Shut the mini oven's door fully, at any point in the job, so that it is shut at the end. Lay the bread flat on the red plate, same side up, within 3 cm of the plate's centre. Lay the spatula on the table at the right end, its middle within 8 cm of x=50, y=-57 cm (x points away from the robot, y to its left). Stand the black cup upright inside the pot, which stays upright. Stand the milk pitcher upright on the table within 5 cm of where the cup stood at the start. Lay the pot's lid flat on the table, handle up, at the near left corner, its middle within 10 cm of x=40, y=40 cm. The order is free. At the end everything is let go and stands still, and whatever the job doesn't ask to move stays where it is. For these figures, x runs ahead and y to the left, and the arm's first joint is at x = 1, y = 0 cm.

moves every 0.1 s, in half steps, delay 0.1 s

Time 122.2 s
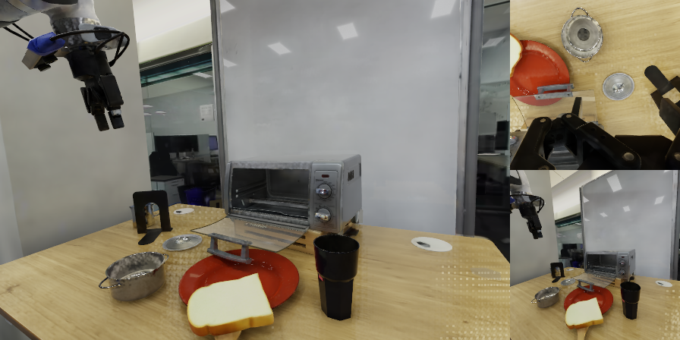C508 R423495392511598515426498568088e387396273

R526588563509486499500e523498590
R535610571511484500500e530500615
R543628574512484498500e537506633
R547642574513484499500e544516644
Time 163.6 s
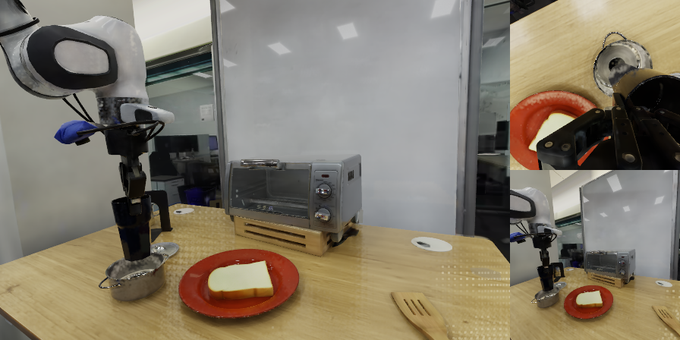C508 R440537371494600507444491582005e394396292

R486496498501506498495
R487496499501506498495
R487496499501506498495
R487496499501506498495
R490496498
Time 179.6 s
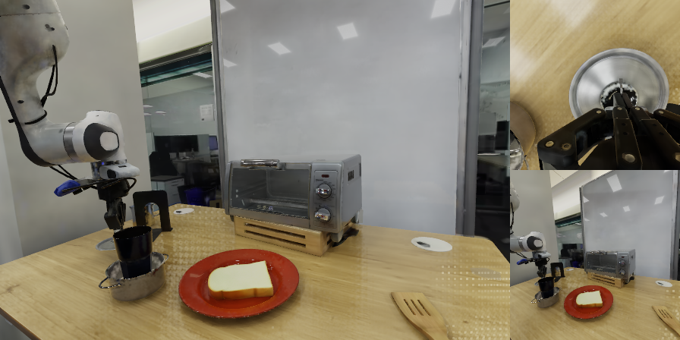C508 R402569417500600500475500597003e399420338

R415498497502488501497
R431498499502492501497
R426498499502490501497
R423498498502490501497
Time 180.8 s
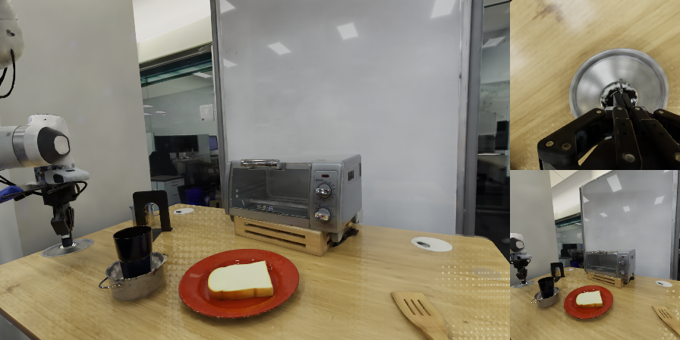C508 R366569414500600500458500591003e385419338

R419506503502490501497
R428506507501492503497
R442520510501494503497
R457530514499494502497
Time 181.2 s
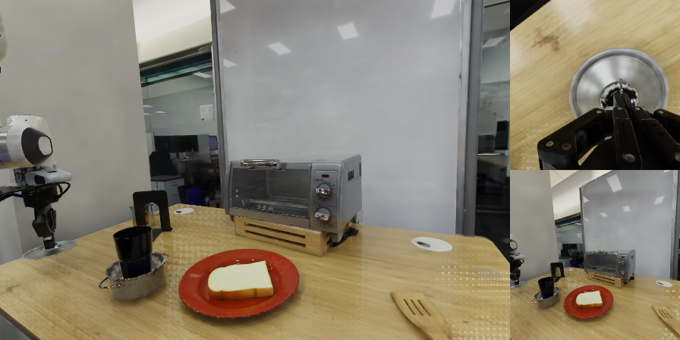C508 R357569412501600500454500589003e382420338

R469540517
R472544521
R475542522
R477538523
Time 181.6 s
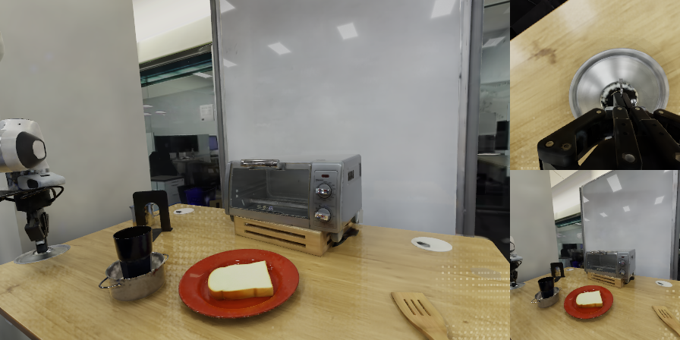C508 R353572411501600500452501588003e380421339

R482534523
R486534522
R491534522
R493534521
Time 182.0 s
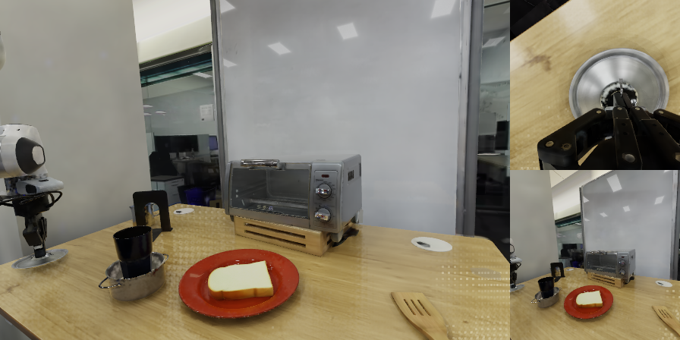C508 R351575411500600499452501588003e379423341

R495530522
R495524522
R494518524
R494516524
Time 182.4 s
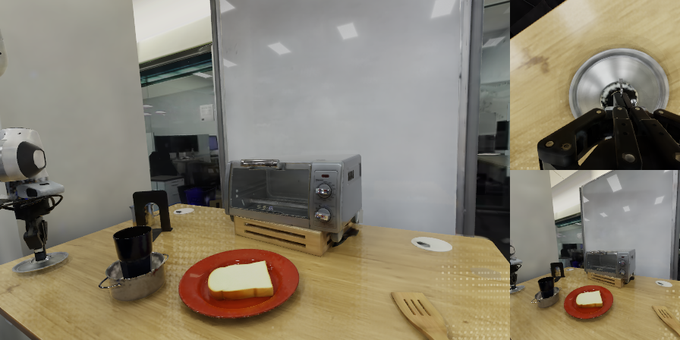C508 R351577411500600499452501588003e379425342

R495514522
R495514517
R497512512
R498508506
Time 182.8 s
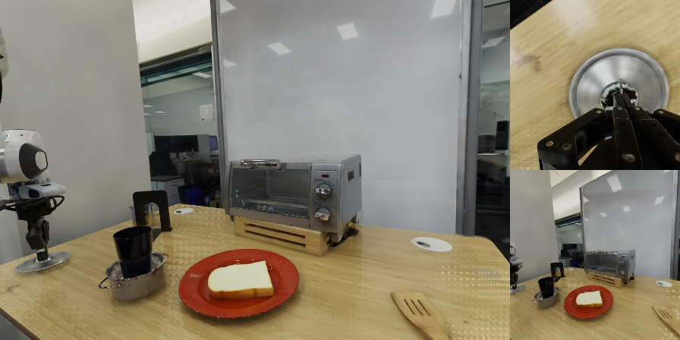C508 R351578413500600500452500588003e378426344

R499504502
hold
hold
hold
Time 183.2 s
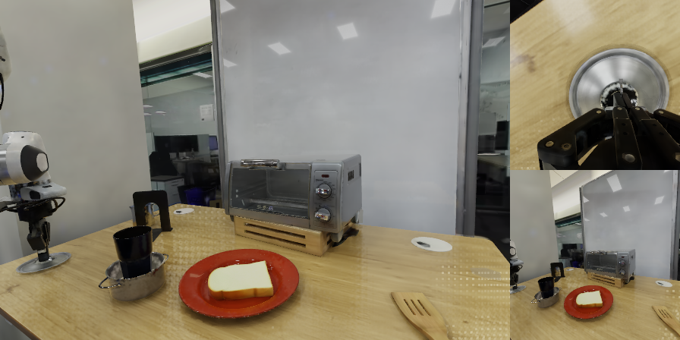C508 R350579414500600500452500588003e378427344

R501500498500498500537
R501500498500498500537
R501500498500498500534
R501498498500500500525
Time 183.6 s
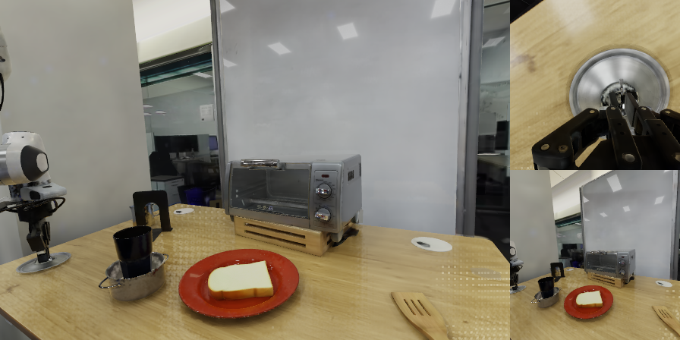C508 R350579414500600500452500588023e378427344

R502498496500500500517
R502500496500500500508
R502498496
R500498496
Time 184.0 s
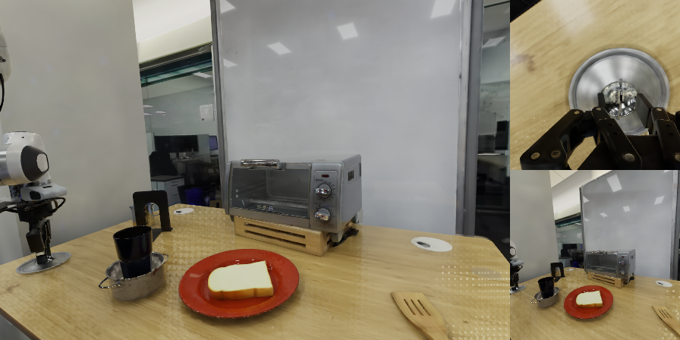C508 R350579414500600500452500588040e378427344

R500498496
R500498496
R502498496
R502498496
R502498496
R502498496
R502498496
R504452506501498498500
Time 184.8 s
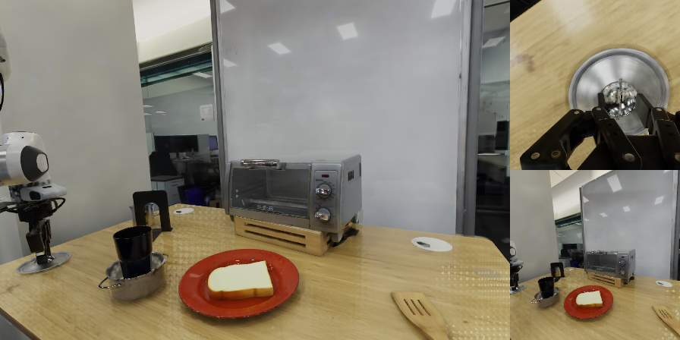C508 R350579414500600501452499588040e378427344

R506406516501496498500
R517398542504492495500
R526404563505486493500
R533426577505482493500
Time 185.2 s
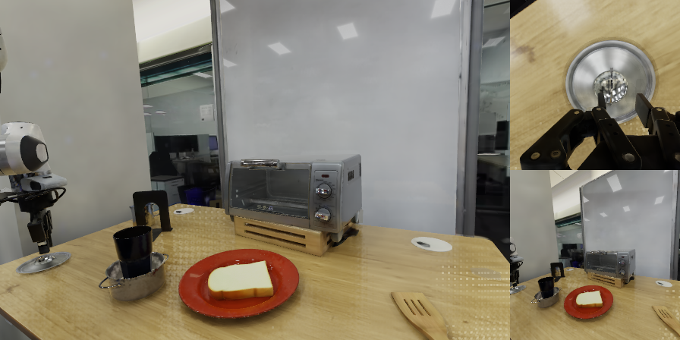C508 R351571418501600503451498587040e379424341

R529458564502484494500
R533476572502484494500
R533484581503482493500
R533484596505480493500
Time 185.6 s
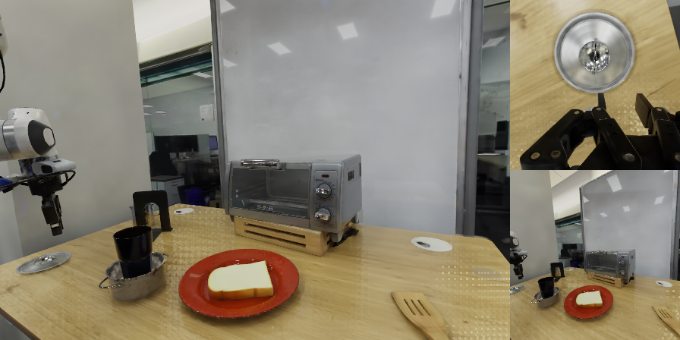C508 R355562426504600507446496584040e380421339

R525492584504484495500
R526494589504484495500
R530494593503482493500
R533492603503480493500
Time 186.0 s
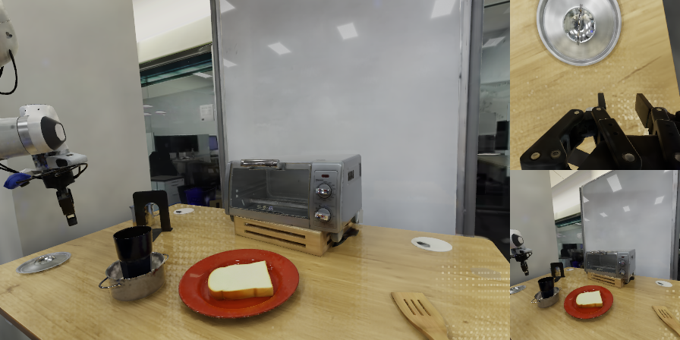C508 R359559437506599512440494580040e380423341

R528494588502484494500
R531496591502484494500
R534498595505484493500
R536496604505482493500
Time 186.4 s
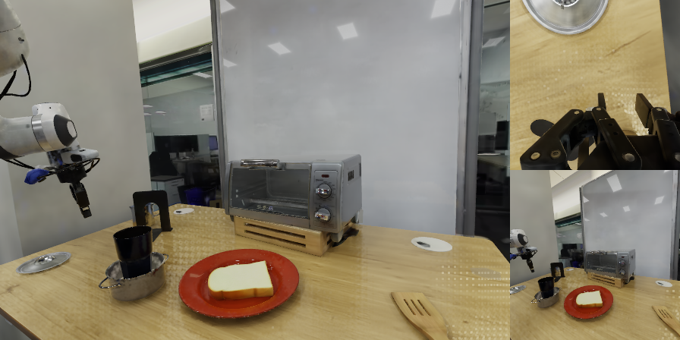C508 R363557448508598516435493575040e381427345

R530498589502484494500
R534500590502484494500
R536500595503484493500
R541498604505484493500
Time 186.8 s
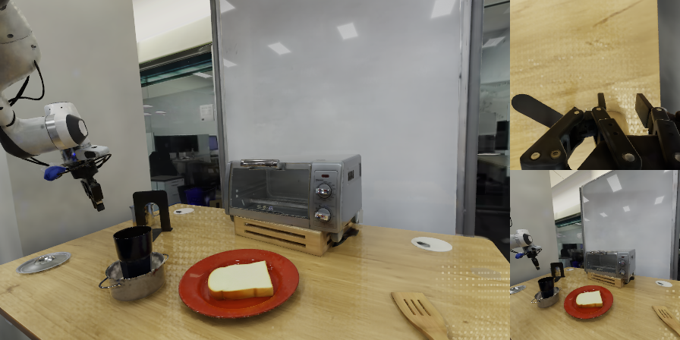C508 R368555460510597520429493570040e382433348

R534502588502486494500
R538504590502486494500
R543506594502486494500
R547504600503486493500
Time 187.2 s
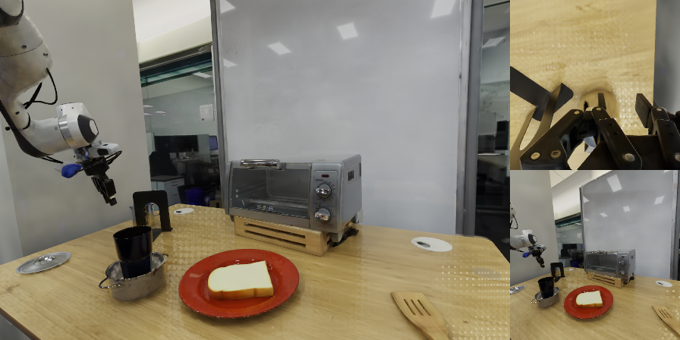C508 R372553471511596524425492566040e383439352

R542506587502488494500
R538508581502488496500
R534510573502490496500
R531508565502490496500
